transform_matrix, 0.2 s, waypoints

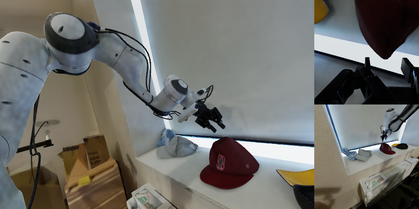R 687 -288 167, 24 -45 -86, 34 87 -36, 51. Camera 43 -472 340, 78 62 2, 61 -76 -25
matrix: -0.911 0.336 0.240 0.687 0.203 0.871 -0.448 -0.288 -0.360 -0.359 -0.861 0.167; gripper: 0.051

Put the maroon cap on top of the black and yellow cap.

matrix: -0.936 0.300 0.186 0.692 0.172 0.848 -0.502 -0.285 -0.309 -0.438 -0.844 0.137; gripper: 0.087
